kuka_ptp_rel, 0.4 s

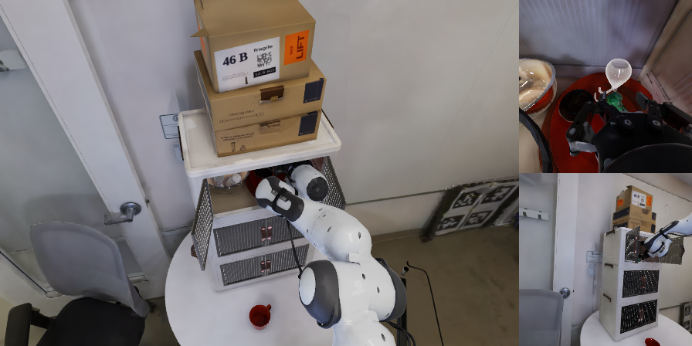R joints -45 39 31 -95 17 188 138, 808 -311 600, 84 -14 -52, -14 -99 4, 68. Camera 29 126 1492, 63 -26 -73, -39 -92 0

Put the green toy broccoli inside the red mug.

PTP_REL {A1 0.32, A2 -0.10, A3 -0.15, A4 -0.58, A5 -1.31, A6 -0.45, A7 -0.94}
GRIP(54.6)
